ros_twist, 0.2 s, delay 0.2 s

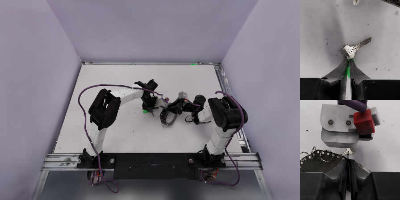R 294 -98 91, 16 99 -4, 99 -16 -1, 2. L 316 7 21, -9 -38 -92, -99 16 3, 6. Camera -110 11 854, 52 -1 -86, -1 -100 0

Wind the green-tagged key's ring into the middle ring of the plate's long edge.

right_twist: {linear: {x: 0.000, y: 0.000, z: 0.000}, angular: {x: 0.00, y: 0.00, z: 0.00}}
right_gripper: {position: 0.000}
left_twist: {linear: {x: -0.002, y: 0.002, z: -0.002}, angular: {x: -0.02, y: 0.02, z: 0.01}}
left_gripper: {position: 0.007}
